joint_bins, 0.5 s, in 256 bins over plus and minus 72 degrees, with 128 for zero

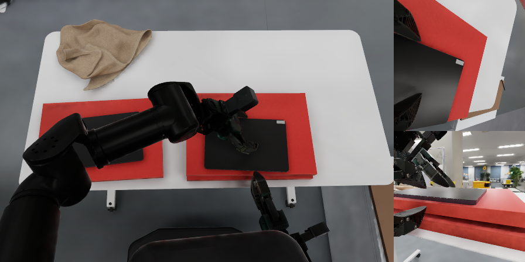R joints 21 -53 60 -122 -123 -51 30, 283 -169 72, 95 23 -22, -22 -6 -97, 38. L joints -60 14 -81 -79 51 40 -19, 423 -186 60, 4 -71 -71, -97 -20 15, 96. Camera 147 15 884, 33 -3 -95, -3 -100 2

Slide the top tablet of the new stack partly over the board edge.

128 128 128 128 128 128 128 101 132 132 128 116 130 131 135 255
